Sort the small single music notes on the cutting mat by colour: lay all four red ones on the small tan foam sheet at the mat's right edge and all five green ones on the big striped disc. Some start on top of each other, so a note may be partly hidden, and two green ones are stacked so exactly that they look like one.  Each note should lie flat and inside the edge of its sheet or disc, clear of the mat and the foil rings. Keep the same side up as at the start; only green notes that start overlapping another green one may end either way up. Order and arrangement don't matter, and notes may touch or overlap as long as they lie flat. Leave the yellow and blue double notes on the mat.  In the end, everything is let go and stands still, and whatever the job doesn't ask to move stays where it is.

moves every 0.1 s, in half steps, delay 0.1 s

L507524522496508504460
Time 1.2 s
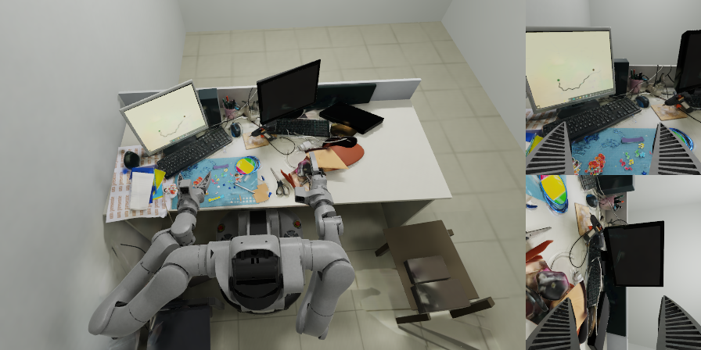C560 R549758412493531595498405530119e530769262 L424763404494539592600502505119e375731262

L512546545494516510460
L522584583489534525460
L528608612486546539460
L521596603487548553460
L512564589491548564475
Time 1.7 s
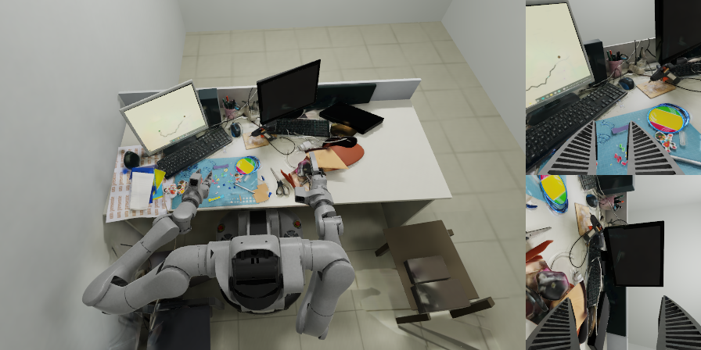C560 R549758412493531595498405530119e530769262 L431783419510548587596519479036e369726282

L511540563493544568492e495430638
L497510558497540568500e505502600
L505492552497538568500
L510484549494538572500e521552609
L508476542495534570500e528534624
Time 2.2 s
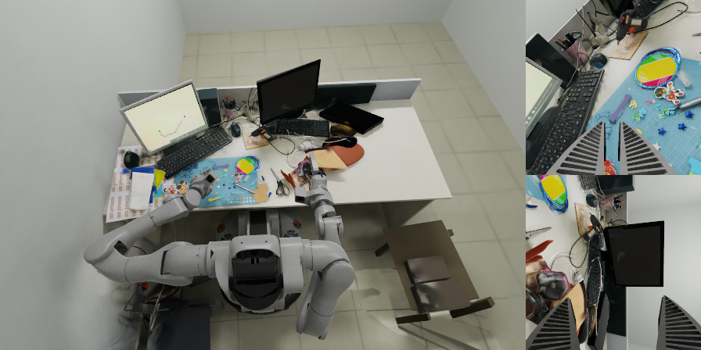C560 R549758412493531595498405530119e530769262 L434801426510564576562556445019e368718311

L506468538495530564500e531494636
L504460536495524556500e531416644
L500456538495522552500e555338673
L488456537491524560500e593296687
L474456537486528573500e642258697
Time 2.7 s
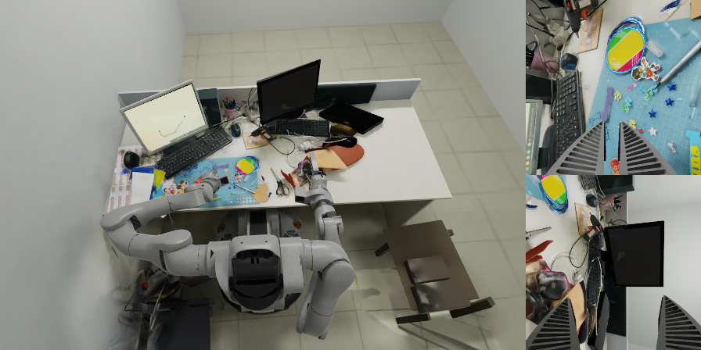C560 R549758412493531595498405530119e530769262 L441807425500575566524564427019e379711340

L458456538478536587500e689244690
L436452545471542601500e734238666
L417448558465546598500e763224615
L413446568460544586500e767248559
L426448582455544556500e708304506
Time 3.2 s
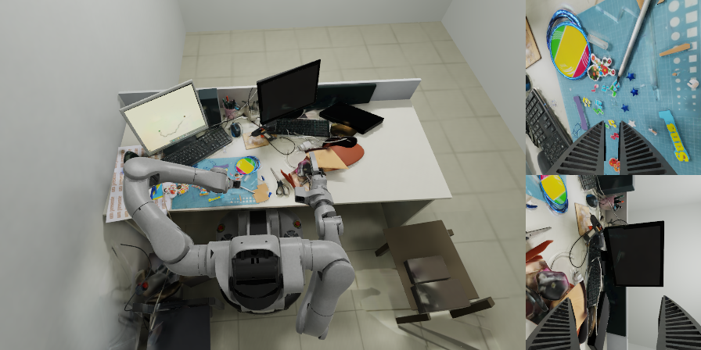C560 R549758412493531595498405530119e530769262 L441813423480587545477541412019e405682365

L450468578446544531500e637378485
L465492562442546507500e559446489
L476506549444544493500e508504502
L475506529456532492500
L473516521461530484500e475554519
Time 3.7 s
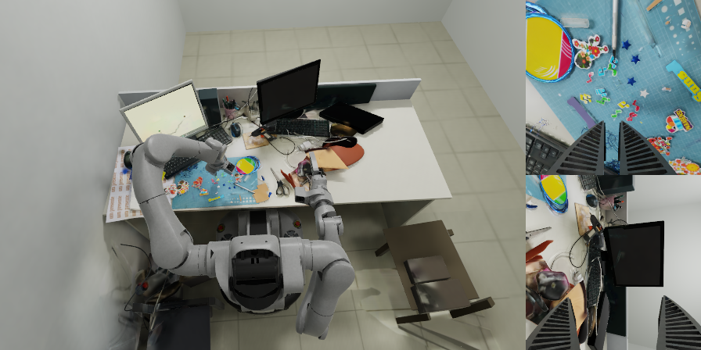C560 R549758412493531595498405530119e530769262 L435812434484597516450506414019e424668368

L483528521465528476500
L489528513475520481500
L492524506485512487500
L498516500492506494500
L498508498
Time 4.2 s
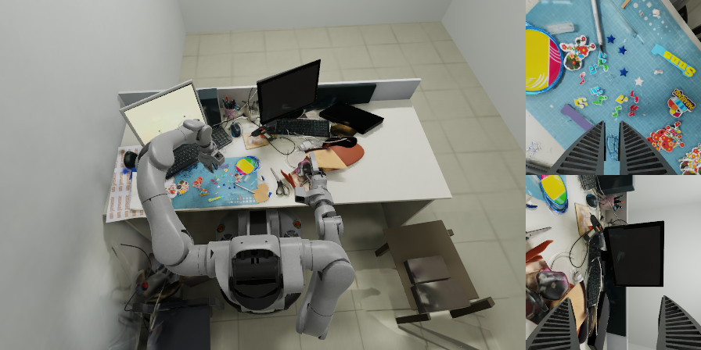C560 R549758412493531595498405530119e530769262 L432815438498600500437499422019e421680372

L500504498
L502502498
L502500498
L502506498
L502514496
L502522494
L502528494
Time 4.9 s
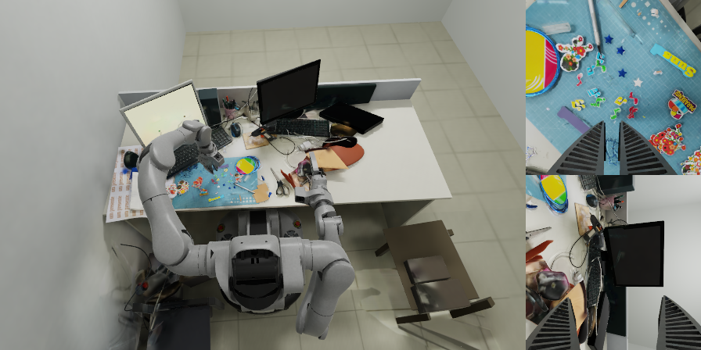C560 R549758412493531595498405530119e530769262 L432817438499600499437498422019e421682373

L502534494
L500538494
L496532498
L496524500
L496516502
